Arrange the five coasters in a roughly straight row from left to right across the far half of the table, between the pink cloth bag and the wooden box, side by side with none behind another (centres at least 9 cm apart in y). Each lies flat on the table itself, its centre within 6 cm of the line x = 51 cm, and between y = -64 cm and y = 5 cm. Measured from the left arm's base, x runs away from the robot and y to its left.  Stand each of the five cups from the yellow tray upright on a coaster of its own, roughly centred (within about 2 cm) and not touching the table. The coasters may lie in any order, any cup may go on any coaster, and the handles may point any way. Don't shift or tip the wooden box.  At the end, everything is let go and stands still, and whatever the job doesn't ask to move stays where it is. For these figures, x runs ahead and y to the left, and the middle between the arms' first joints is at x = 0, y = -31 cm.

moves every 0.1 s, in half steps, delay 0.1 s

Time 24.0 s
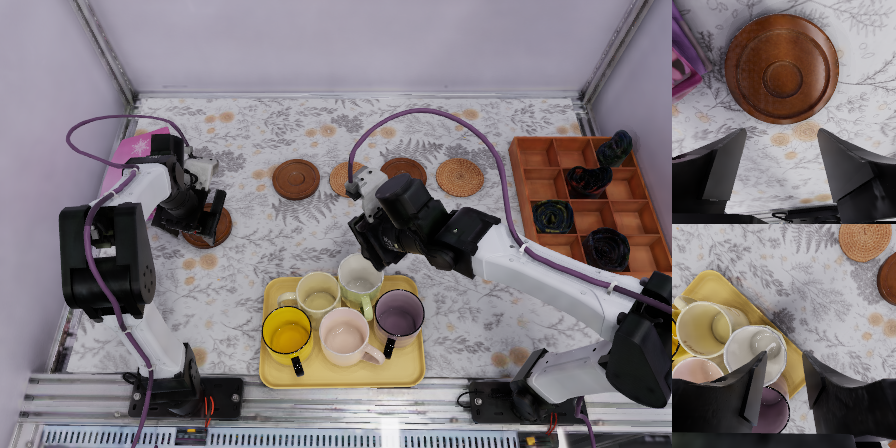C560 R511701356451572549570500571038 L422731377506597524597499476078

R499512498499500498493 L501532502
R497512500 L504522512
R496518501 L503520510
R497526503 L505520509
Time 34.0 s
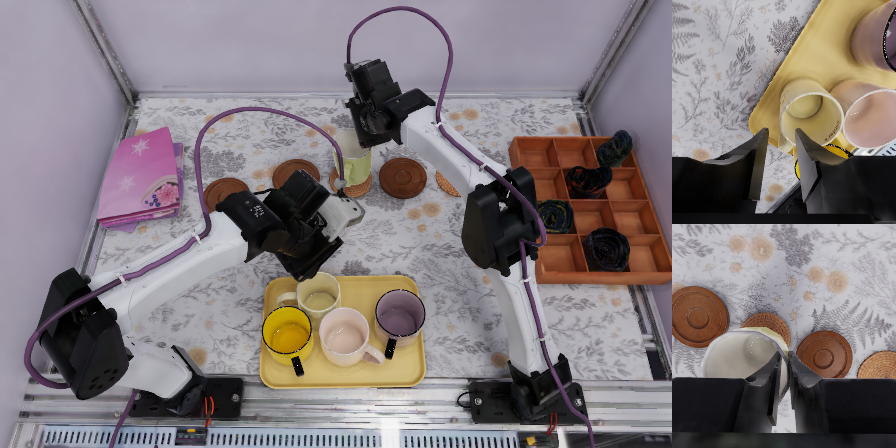C560 R512708424481575563594497533009 L485706347537590525557500418030

R496480511506502508492
R492482506505500506492
R491484505505498503492
R493486504
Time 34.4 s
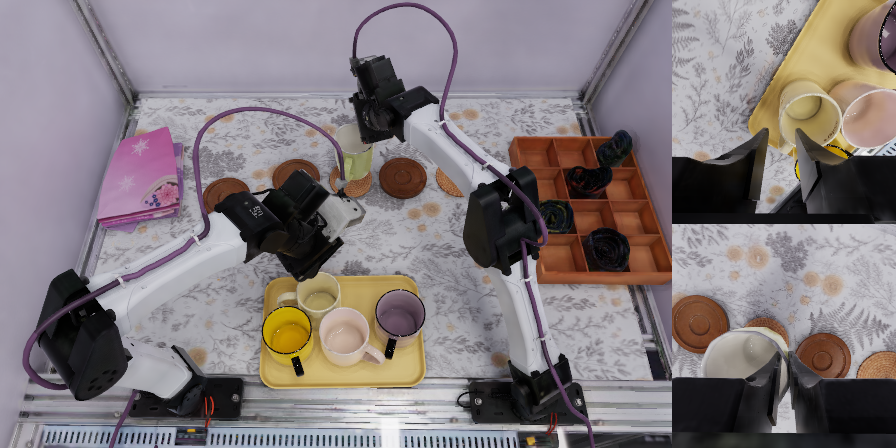C560 R513706426481574565595499530009 L486705347538589525555499417030

R493488501
R494490499
R496492498
R499494498
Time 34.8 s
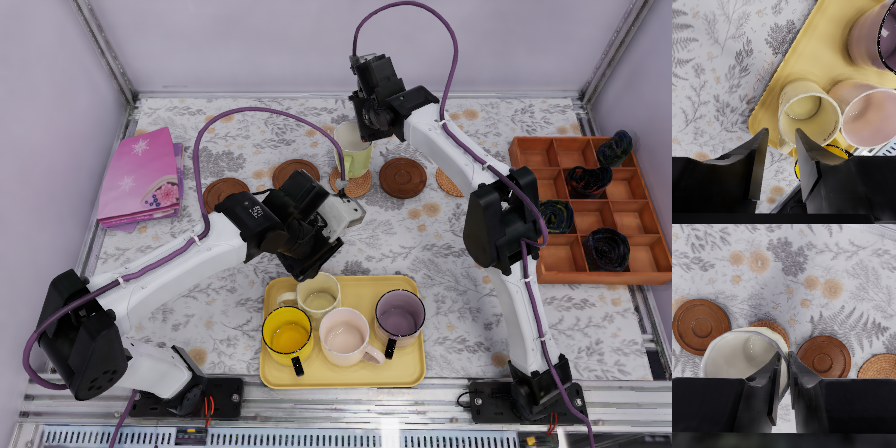C560 R512706427480573566595499530009 L486705347538589524555499416030

R499494498
R499494498
R499494498
R500494500
R502496499
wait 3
R502518499 L497516500
R502538499 L497532500
R500544497 L497546500
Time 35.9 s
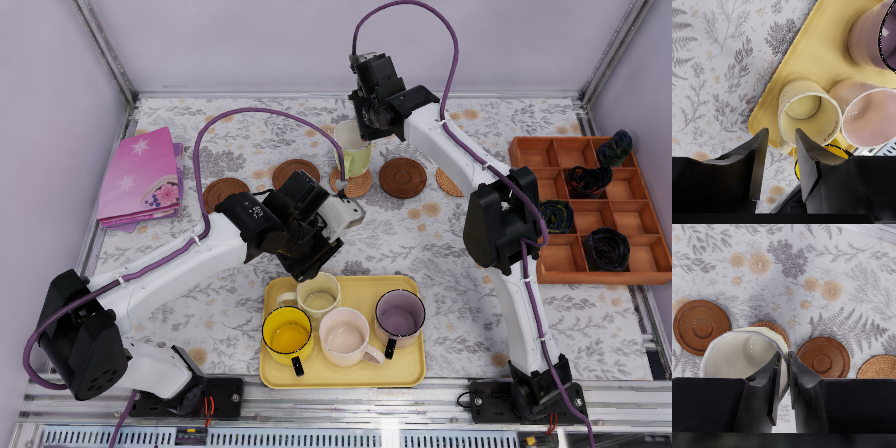C560 R512705427480572566595499530009 L485707347538590524555499416030

R503546495 L504542505
R503534495 L510534510506500495500
R502522499 L513524513506500495500
R500518497 L513514513506498495500
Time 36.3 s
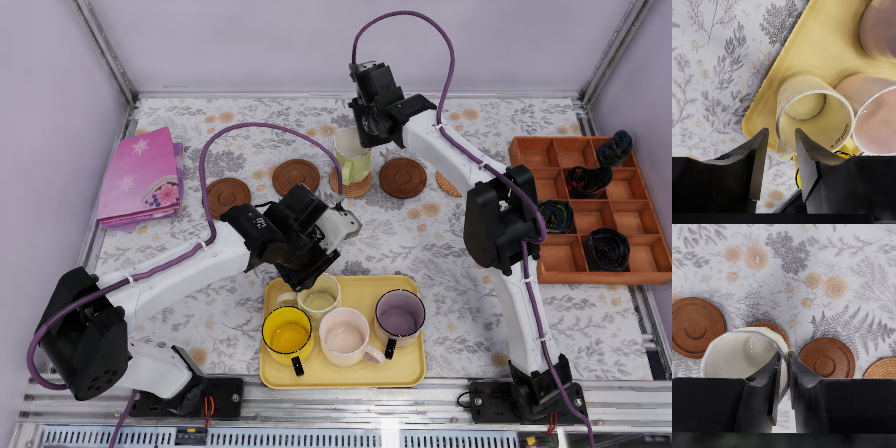C560 R512711427480573566595499530009 L484714346536590522555499417030

R502516496 L513510513505498496500
R503518495 L512514511
R505518493 L508520509
R504522492 L506524508
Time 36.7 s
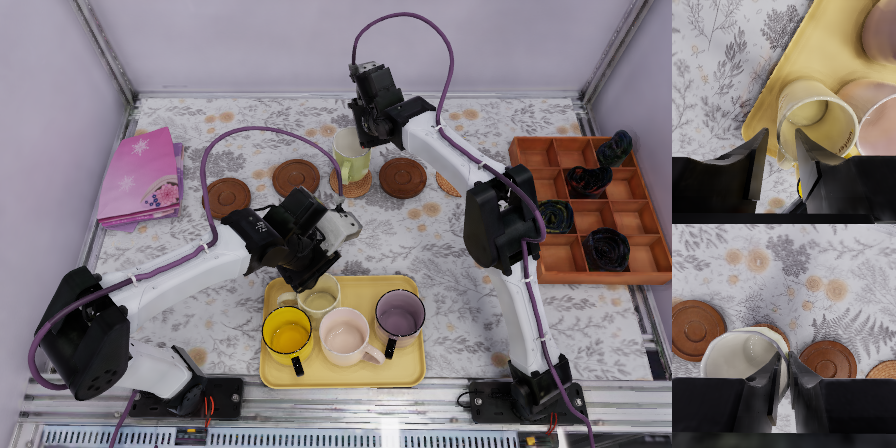C560 R512711428479572567595499530009 L484716346538589524555499416030

R504522492 L506522508
R504520492 L506516508
R504516492 L508510506
R504518492 L508506506
